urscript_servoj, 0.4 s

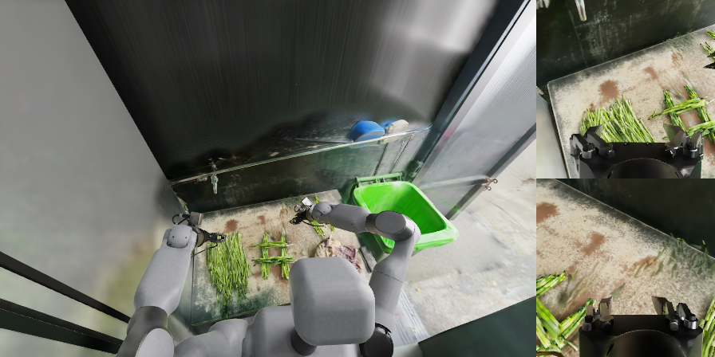R joints -123 -61 67 90 115 -20 -4, 622 -61 97, 41 40 -82, 70 -71 1, 58. L joints 47 67 -11 -119 -133 33 24, 409 320 332, 51 -17 -84, -27 -96 3, 88. Camera -84 74 1210, 69 0 -73, -4 -100 -4
servoj([-2.1430, -1.0699, 1.1671, 1.5622, 2.0090, -0.3516, -0.0759]) # right
rq_move(87) # right
servoj([0.8176, 1.1616, -0.1862, -2.0848, -2.3229, 0.5751, 0.4142]) # left
rq_move(0) # left

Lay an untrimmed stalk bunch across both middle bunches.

servoj([-2.1365, -0.9611, 1.0740, 1.5945, 2.3140, -0.3213, 0.2369]) # right
rq_move(85) # right
